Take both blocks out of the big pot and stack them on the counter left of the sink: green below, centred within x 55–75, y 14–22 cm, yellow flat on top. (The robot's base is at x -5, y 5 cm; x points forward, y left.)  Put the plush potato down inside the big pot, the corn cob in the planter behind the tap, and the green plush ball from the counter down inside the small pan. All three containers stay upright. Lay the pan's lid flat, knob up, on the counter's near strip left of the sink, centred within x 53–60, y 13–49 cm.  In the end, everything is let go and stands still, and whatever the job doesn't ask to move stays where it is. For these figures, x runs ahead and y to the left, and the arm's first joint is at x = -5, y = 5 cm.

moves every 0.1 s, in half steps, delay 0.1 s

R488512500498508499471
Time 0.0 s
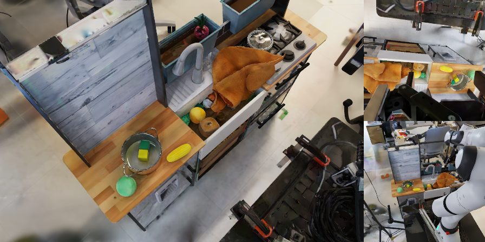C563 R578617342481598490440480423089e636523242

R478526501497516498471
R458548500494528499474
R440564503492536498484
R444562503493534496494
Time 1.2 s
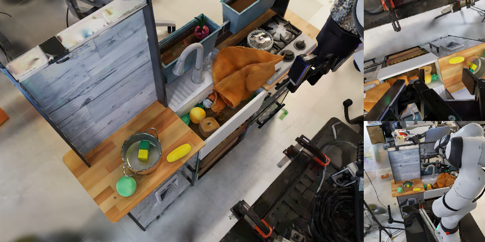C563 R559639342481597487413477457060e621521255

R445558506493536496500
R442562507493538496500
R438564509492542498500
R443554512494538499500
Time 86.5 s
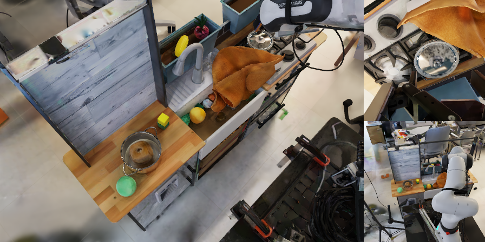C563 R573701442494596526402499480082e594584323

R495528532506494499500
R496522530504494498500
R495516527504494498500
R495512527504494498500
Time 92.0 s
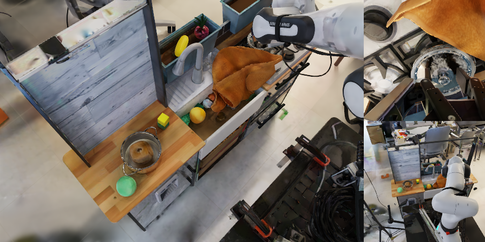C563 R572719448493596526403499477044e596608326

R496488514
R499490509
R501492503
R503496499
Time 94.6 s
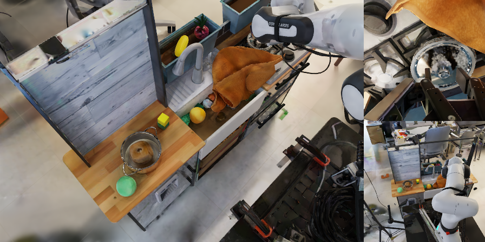C563 R571718450494596528403500477044e596610326

R500500500500500500460
R500500500500500500460
R500500500500500500468
R500500500500500500478
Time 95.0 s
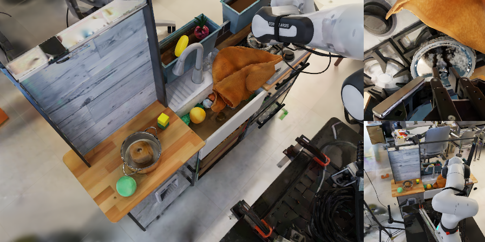C563 R571718450494596528403500477021e596610326

R500500500500500500484
R500500500500500500484
R500500500500500500484
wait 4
R500480500
R500460500
R494438494
R489424487
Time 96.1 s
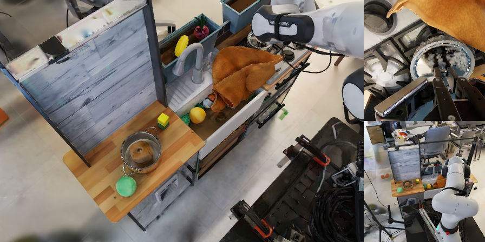C563 R571716451494596528403501477016e596608326

R473434460
R459450437
R454468425
R449484415
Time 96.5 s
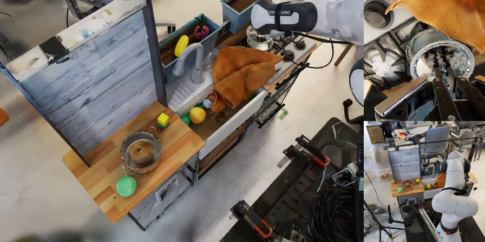C563 R568707448494596528403501477016e593597325

R448492412
R449494410
R463492430
R464492433
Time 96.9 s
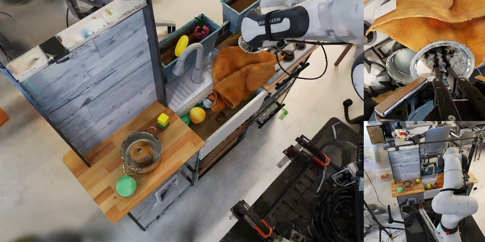C563 R558706435494596527403501476016e586585320

R461494434
R454496430
R459496444
R456496442
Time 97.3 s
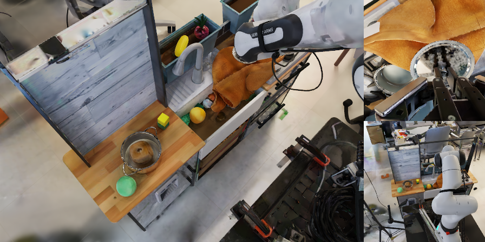C563 R552707424495596527403501476016e581579316

R452498440
R448500435
R456498450
R452498447
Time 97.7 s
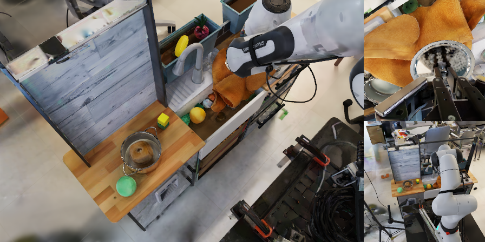C563 R545708414495596526403501476016e577575312

R451498446
R445500440505502503490
R452500452505502503490
R449500450
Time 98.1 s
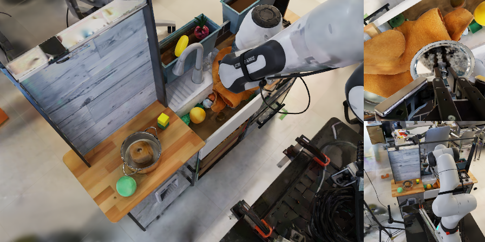C563 R538709404495596526403501476016e572572307

R448500447
R444502442
R452500456
R449500453
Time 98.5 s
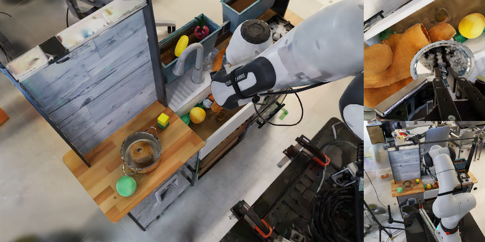C563 R532710396495596526403501476016e568571303

R446500450
R440502445
R447500456
R444502454504500505490
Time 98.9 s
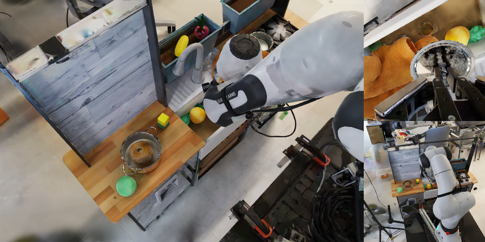C563 R525712385495596526403502477016e563570297

R443502451504502505490
R437502445504502505490
R446500458505502503490
R442502453505500503490
